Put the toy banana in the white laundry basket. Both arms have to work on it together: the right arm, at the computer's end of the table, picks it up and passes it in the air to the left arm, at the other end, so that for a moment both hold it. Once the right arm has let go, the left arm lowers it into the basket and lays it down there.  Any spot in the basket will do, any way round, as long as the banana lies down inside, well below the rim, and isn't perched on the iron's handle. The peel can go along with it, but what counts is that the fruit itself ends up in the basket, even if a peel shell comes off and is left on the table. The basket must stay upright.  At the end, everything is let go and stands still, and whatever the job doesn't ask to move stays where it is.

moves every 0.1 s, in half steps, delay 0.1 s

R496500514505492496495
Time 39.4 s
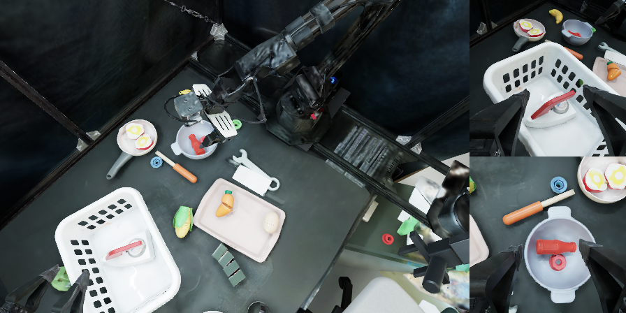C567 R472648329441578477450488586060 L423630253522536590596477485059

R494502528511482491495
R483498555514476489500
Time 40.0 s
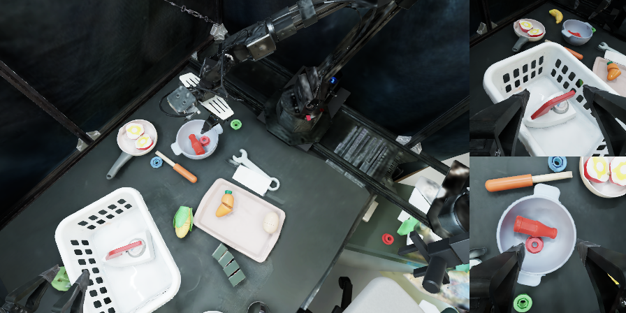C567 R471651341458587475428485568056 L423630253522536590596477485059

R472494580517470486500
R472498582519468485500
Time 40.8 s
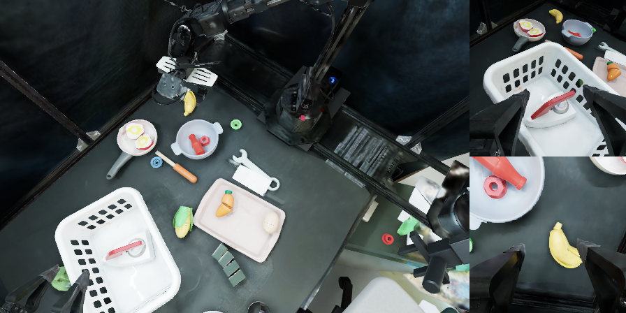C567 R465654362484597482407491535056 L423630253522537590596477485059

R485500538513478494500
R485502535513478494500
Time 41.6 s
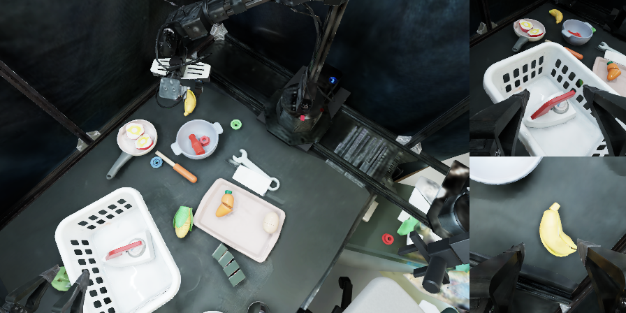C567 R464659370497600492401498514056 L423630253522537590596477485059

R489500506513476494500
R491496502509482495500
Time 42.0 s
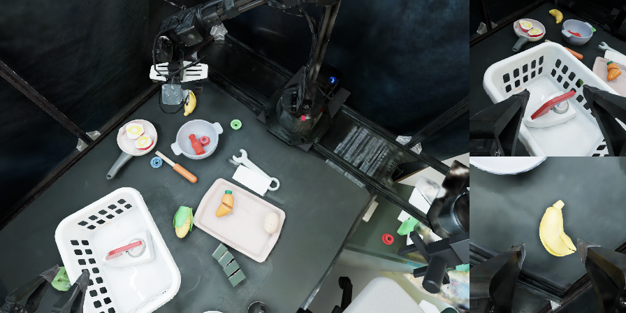C567 R464660370503600497400503503056 L423630253522537590596477485059

R493488504
R493486504
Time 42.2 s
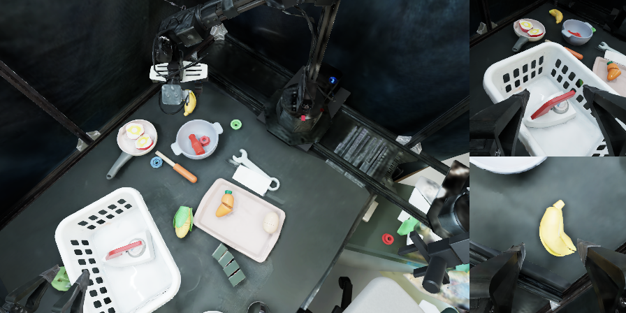C567 R464660370503600497400503503056 L423630253522537590596477485059

R491486502
R493490501
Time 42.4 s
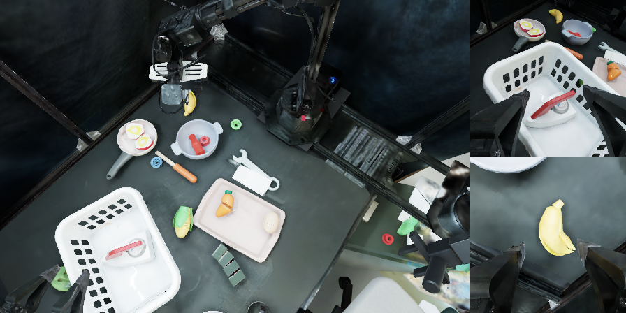C567 R463660371503600497400503502056 L423630253522537590596477485059

R496492501
R498494501
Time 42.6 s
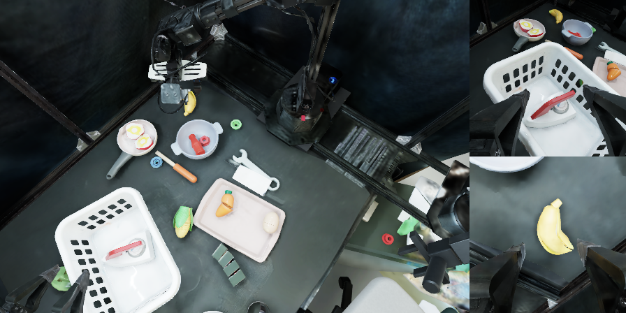C567 R463660371502600497400502502056 L423630253522537590596477485059

R500494500
R500496500
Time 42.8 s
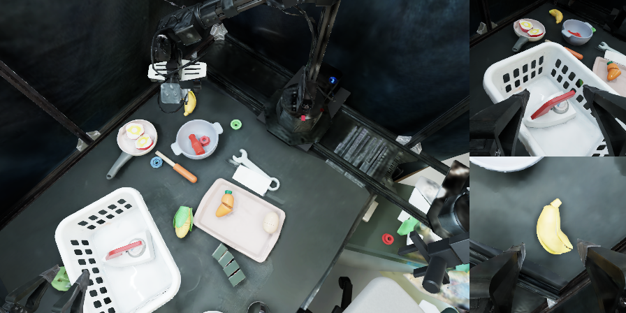C567 R463659371502600498400502502056 L423630253522537590596477485059

hold
hold
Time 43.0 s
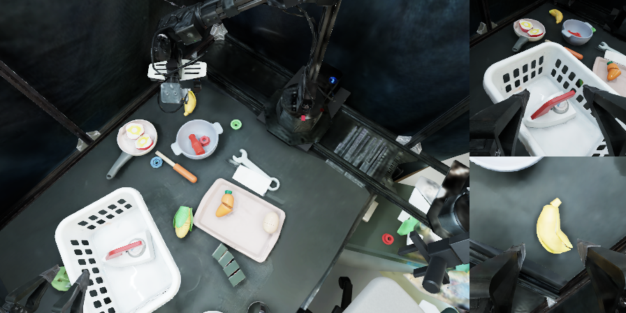C567 R463659371502600498400502501056 L423630253522537590596477485059

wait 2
R502510499
R502522496
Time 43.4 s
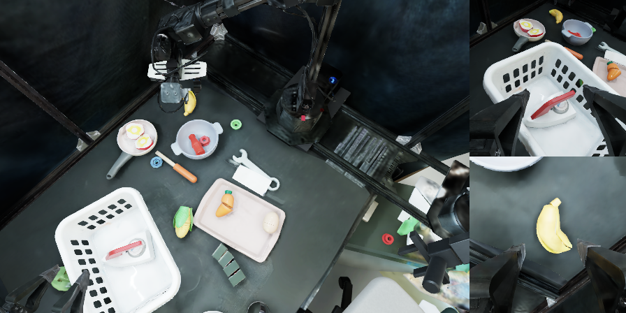C567 R462659371501600498400501501056 L423630253522537590596477485059

R505540496500502500500
R510558497
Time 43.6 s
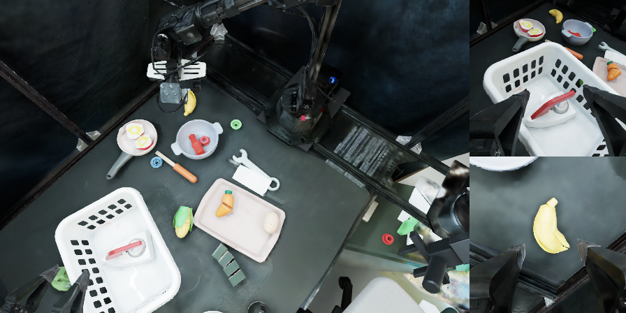C567 R462660371499600498400499501056 L423630253522537590596477485059

R513548497501504494500
R512546496501502494500
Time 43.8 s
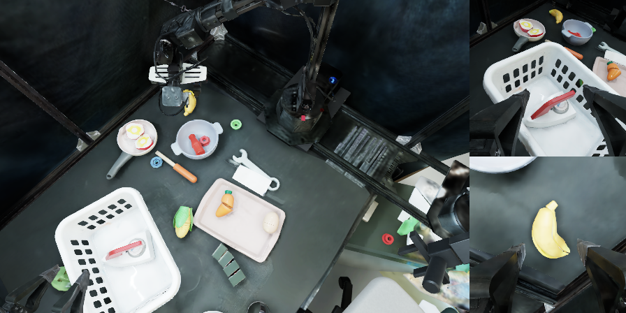C567 R462664371499600498400499502056 L423630253522537590596477485059

R512548496
R512540496
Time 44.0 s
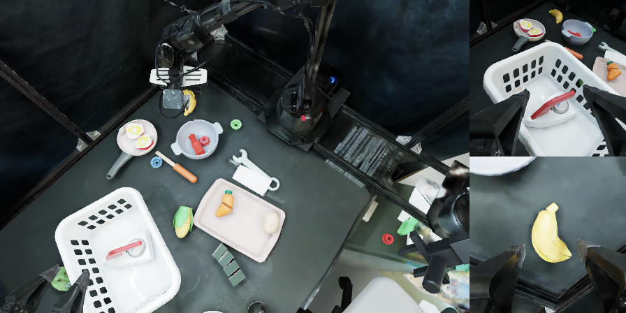C567 R462666371499600498400499502056 L423630253522537590596477485059

R513538497498502494500
R512536496
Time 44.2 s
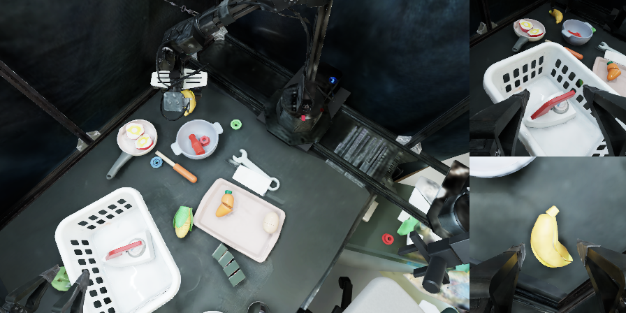C567 R461668371499600498400499502056 L423630253522537590596477485059

R513536497
R514528499
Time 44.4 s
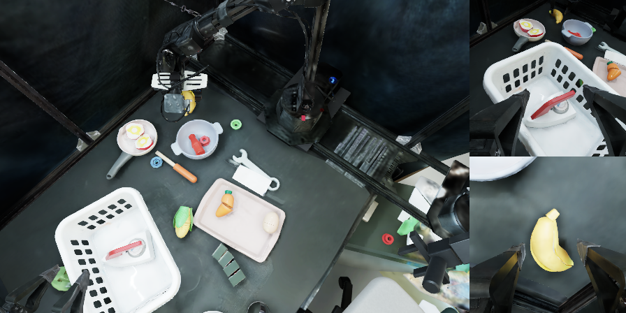C567 R461670370499600498400499503056 L423630253522537590596477485059

R516528497
R516530497501502494500
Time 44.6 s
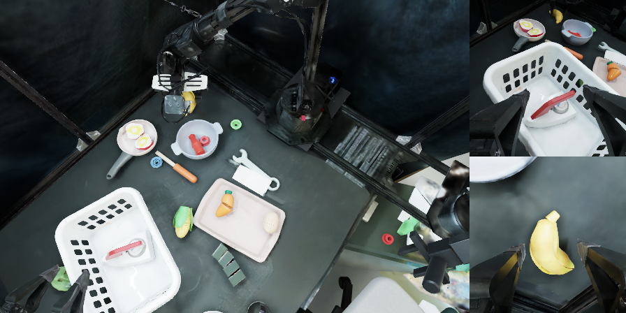C567 R461671370499600498400499503056 L423630253522537590596477485059

R516530497
R514528499
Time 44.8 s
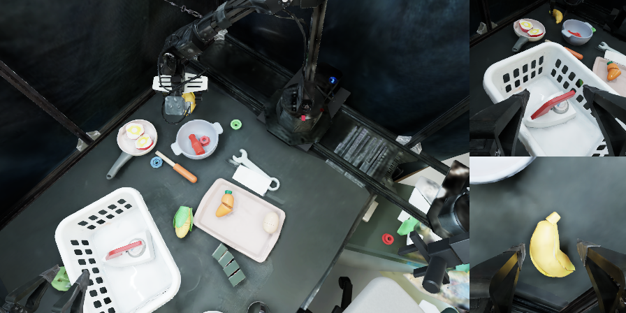C567 R461672371499600498400499503056 L423630253522537590596477485059

R516526497499500493500
R514522499
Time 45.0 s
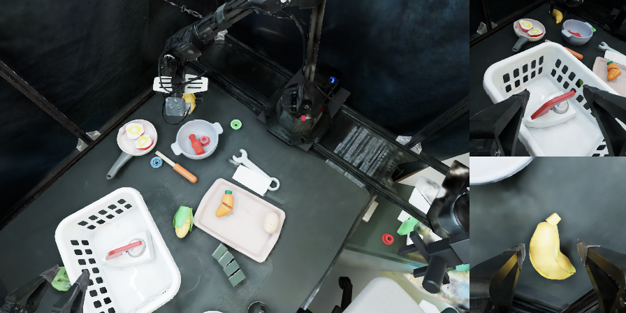C567 R461673371499600498400499503056 L423630253522537590596477485059

R515518496
R515518496
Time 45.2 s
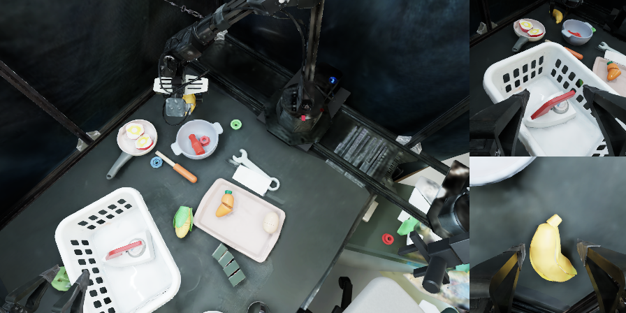C567 R462674371499600498400499503056 L423630253522537590596477485059

R514516499
R513514497
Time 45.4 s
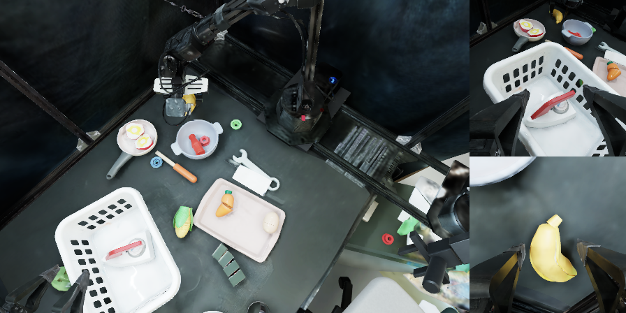C567 R462674371500600498400500503056 L423630253522537590596477485059

R510512497
R507508496
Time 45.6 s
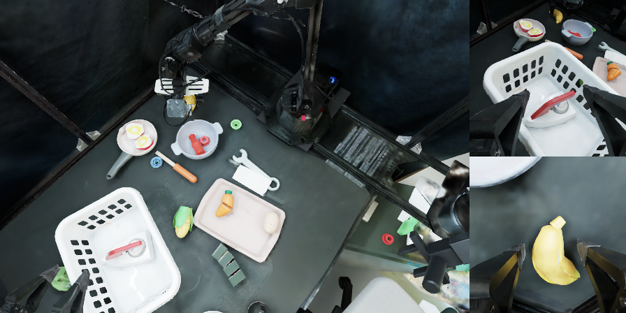C567 R463675370501600498400501503056 L423630253522537590596477485059

R504504499
hold
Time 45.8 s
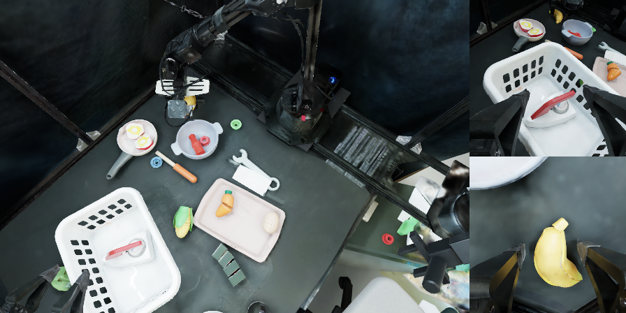C567 R463675370501600498400501503056 L423630253522537590596477485059

hold
hold
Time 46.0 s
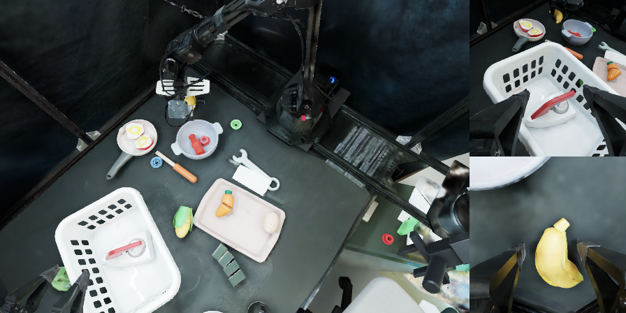C567 R463676370502600498400502503056 L423630253522537590596477485059

hold
R499498498501500502466
R500500500500502500466
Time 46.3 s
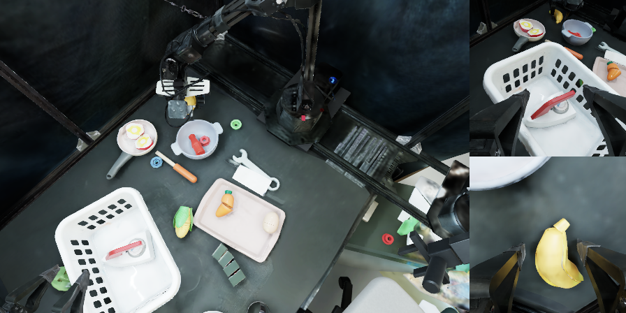C567 R463676370502600498400502503042 L423630253522537590596477485059

R500500500500500500480
R498498501500500500491
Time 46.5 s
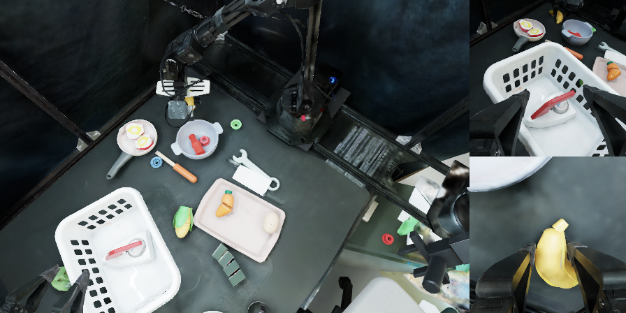C567 R463676370502600498400502503031 L423630253522537590596477485059

R500498500500500500491
R498498501500500503491
R499482498 L504498502500504503492
R499466498 L505498503499506506492
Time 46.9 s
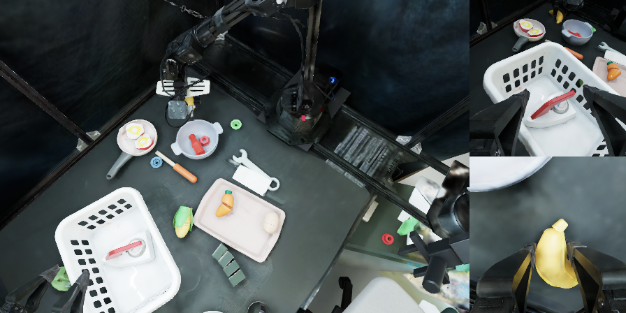C567 R464676370502600498400502503031 L423630253523537590596477485056

R499440496503506503490 L509496508498510507495
R494418492507510505490 L512490511499512508500
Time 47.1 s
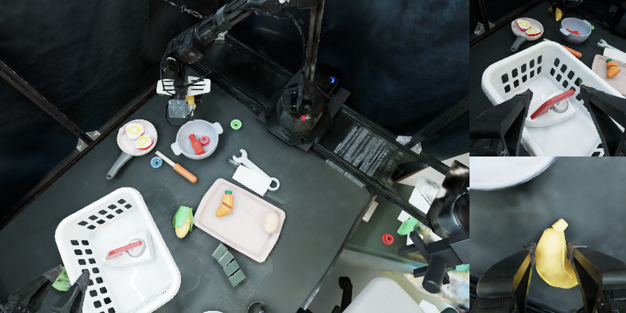C567 R465673370503600498400503504031 L424630253524537589596479483052

R488430492506506508490 L510492510498508504500
R486430486509510514490 L513490510500508503500
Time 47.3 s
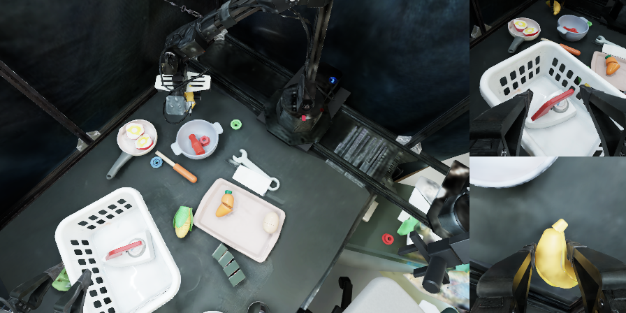C567 R465666369502600500400502507031 L425630254527539588596482479052

R485422481511518520490 L516488513500512503500
R486434483508514516490 L514490511501510502500
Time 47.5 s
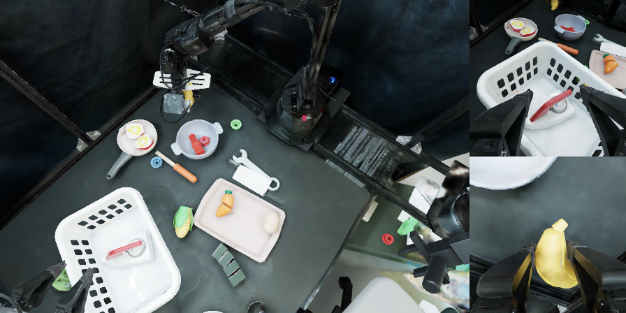C567 R465661368498600503401498513031 L426629255529539587595484475052

R488432476506514523490 L516486513501510502500
R486426470504520530490 L519486513503512503500
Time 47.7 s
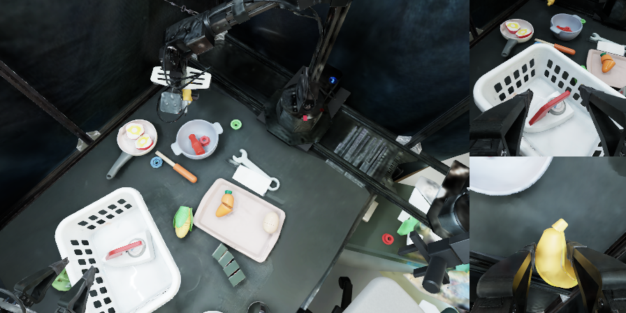C567 R464658366495600505401494516031 L427629255531540587595484473052

R490438475503514526490 L517488512501510502500
R495446465500512526490 L513488513503510500500
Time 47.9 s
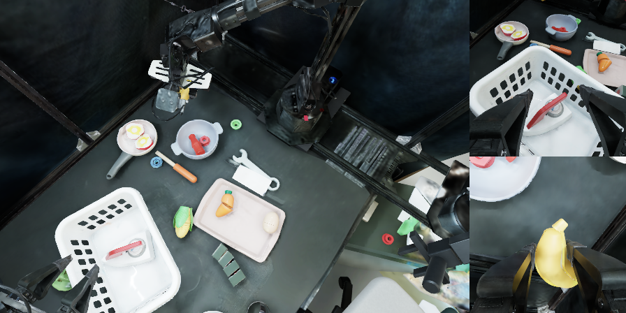C567 R463650363485599507404484523031 L429628257534539585594485469052

R496442460498518530490 L519486513504512502500
R495452465497512525490 L513488513504510502500
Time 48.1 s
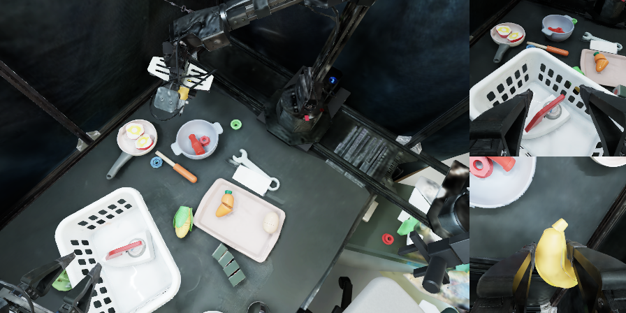C567 R463646360478597508407477529031 L431627258537539584593486466052

R494452458493510526490 L516486513507512502500
R495448453488516530490 L519484513508512501500
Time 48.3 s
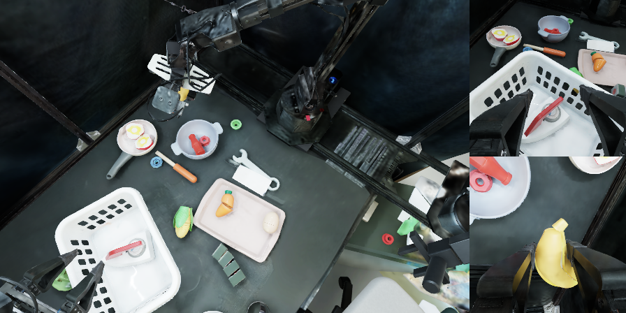C567 R462642357472596507410471533031 L432627258539539583592489462052

R494458458492512525490 L516484513506508498500
R495460453487508526490 L517484512505508496500
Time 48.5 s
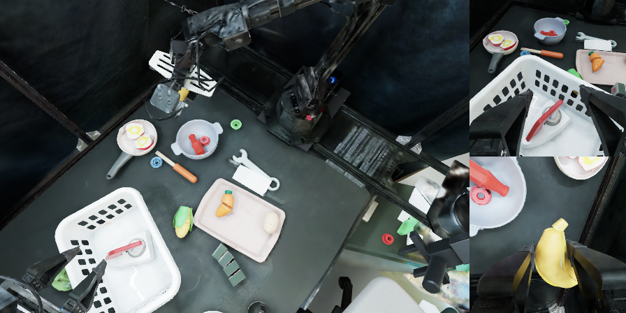C567 R462638352464593505415465538031 L433626259542538583590490458052

R494456445483510530490 L521484514506512498500
R496464454485508523490 L516484513507508499500
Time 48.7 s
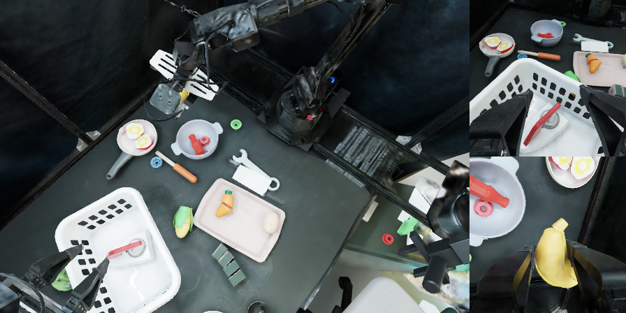C567 R462636349459591504418461542031 L435626260544537582589490456052

R495462447482506522490 L516484513509508498500
R493460441477510526490 L519482513509510498500
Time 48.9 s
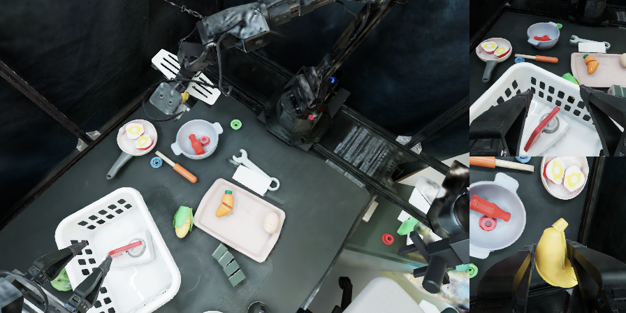C567 R462632344452588500423458547031 L436625261546536581588493453052

R494468451482508522490 L516484510507510496500
R494468445478504521490 L514482511509508498500
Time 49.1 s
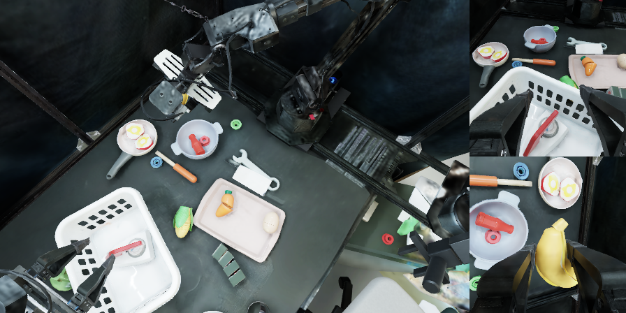C567 R462629339445584495427455552031 L438625262549534580586493450052

R493464438472506523490 L517480515510510500500
R494468448477504519490 L517482512509508498500
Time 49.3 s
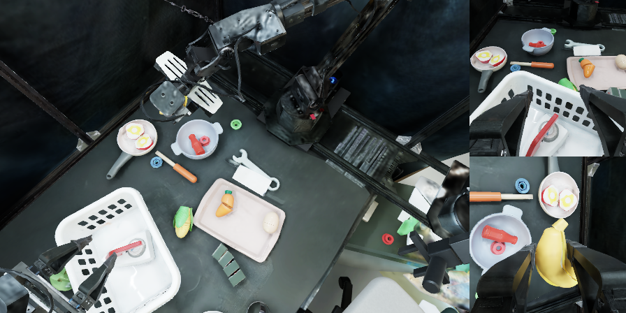C567 R461626334441580491431456558031 L439624263551533579585495447052

R496470441475502517490 L516482513510508497500
R494468435470504520490 L519480513512510498500
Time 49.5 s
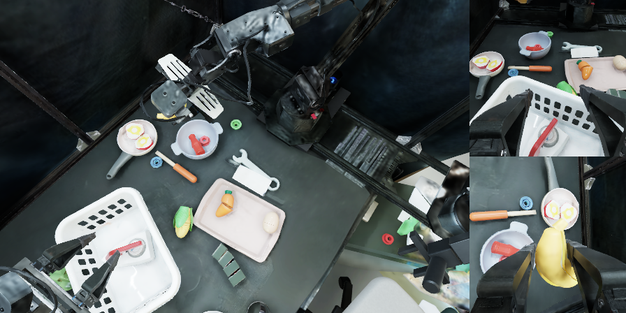C567 R461624330437576486434457562031 L441624264553531579583497445052

R494472445475500517490 L514480511510506497500
R495474440474498516490 L516478513512506498500
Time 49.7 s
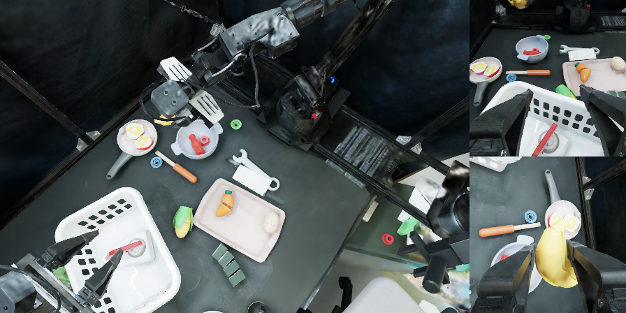C567 R461622324433571480437459566031 L442623265555530578582499443052

R493470431467500517490 L519478513513508497500
R494476443475500513490 L516480510510508497500
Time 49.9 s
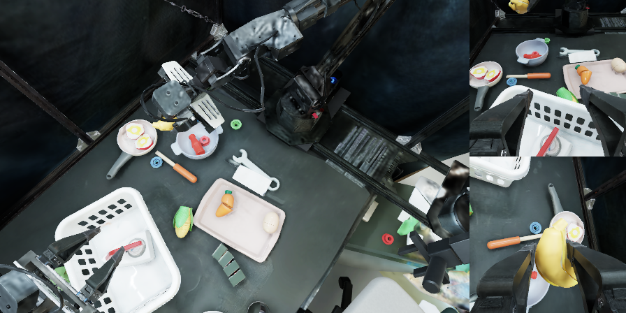C567 R461620319430567475439463570031 L443622266556528578581501441052

R496474438472496513490 L517478512512508496500
R497474430466496512490 L519476513516508497500
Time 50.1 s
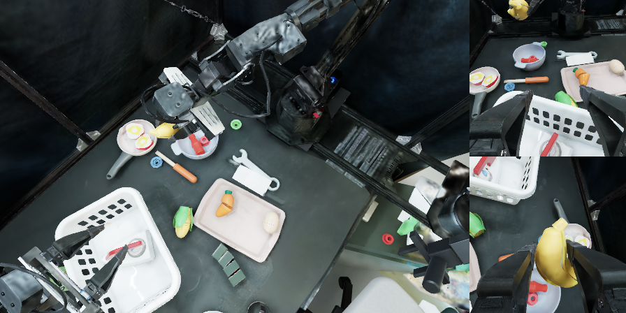C567 R461619315428563471440465572031 L445622267558526577579502439052

R496478441472496510490 L514478511513504497500
R495478437472494510490 L516478513513504497500
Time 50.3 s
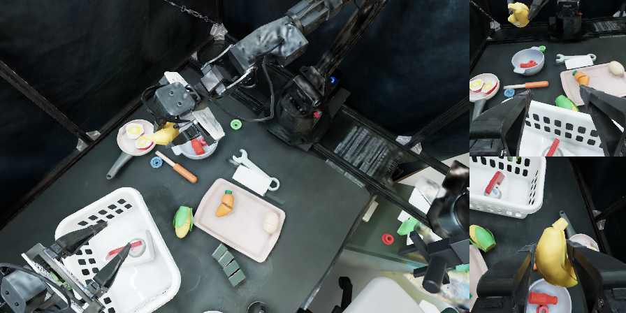C567 R461616309426556463440472575031 L446621268560524577578505438052

R494480430468494508490 L520476512515506496500
R496482441474496506490 L519478508513506497500
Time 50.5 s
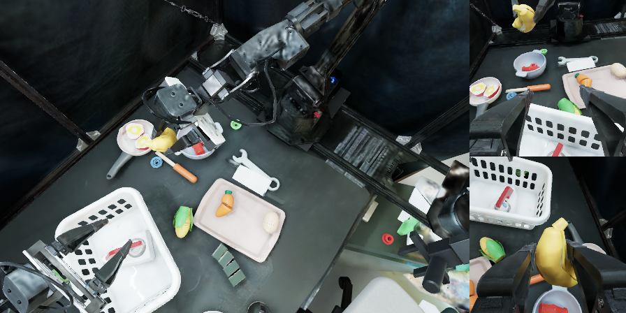C567 R461614304425551457440478577031 L447621270560521577577507437052

R496484438471494506490 L520474509515506496500
R496482431465492508490 L520474509517506496500
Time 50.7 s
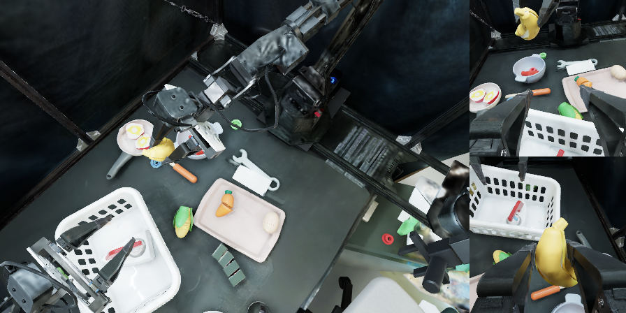C567 R461613299425547453440483578031 L448620270562519576576509436052

R496482426458488509490 L523474509520506496500
R500482433459488507490 L522476508520506496500
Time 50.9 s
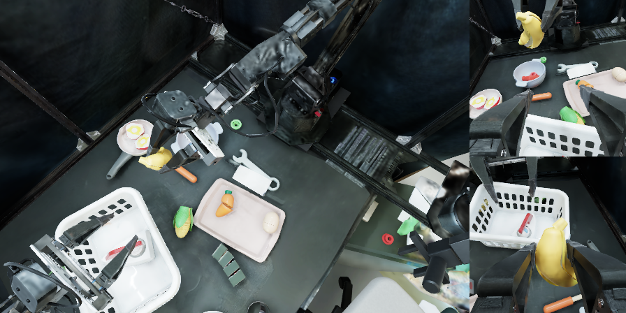C567 R460611293426538445438492578031 L450619271563516576575513435052

R499488454471492506490 L517478505513504494500
R498490463473492504490 L513478503513502494500
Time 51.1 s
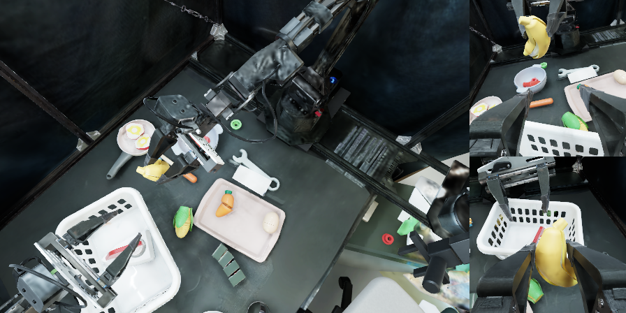C567 R460610289426531440436499577031 L451619272564513576574515435051

R499490464471492503490 L511480504513500497500
R501492466474490503490 L510482502513500497500
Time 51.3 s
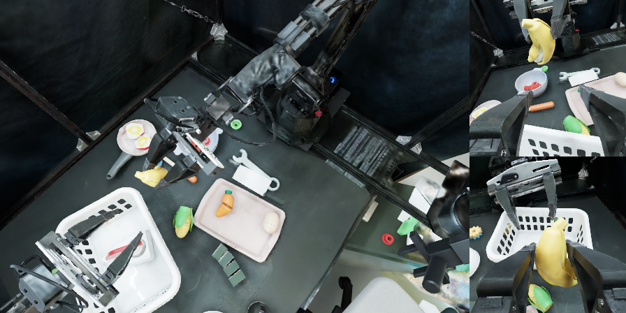C567 R460610286427526436435506576031 L452618273564510576574518436051

R498494478484494503490 L508480501510502497500
R497494484483494504490 L507482499510500497500
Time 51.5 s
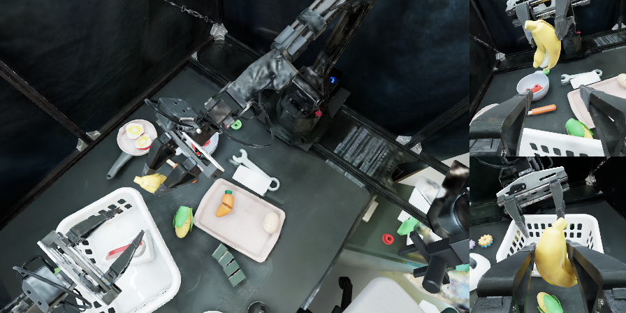C567 R461609284428522434434509574031 L452618273564509576574519436051

R496496483478492502490 L507482499513500497500
R496494483476490502490 L507482499513500497500
